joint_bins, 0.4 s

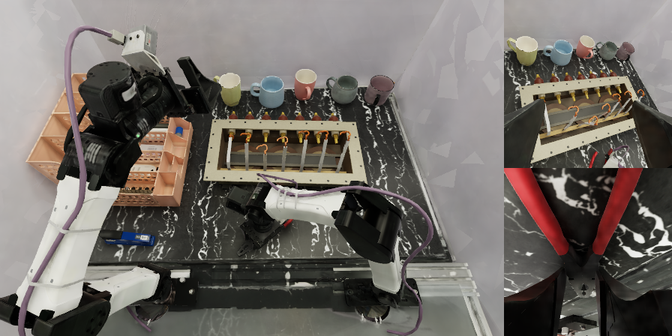R joints 62 116 79 -53 -1 113, 142 48 13, -1 -1 -100, -76 -65 1, 31. L joints -18 70 93 -31 6 -22, 333 156 451, 90 -41 -14, -33 -86 38, 91. Camera -94 31 847, 51 2 -86, 1 -100 -2

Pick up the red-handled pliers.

123 124 133 119 128 79 28 128 128 128 128 128 128 255
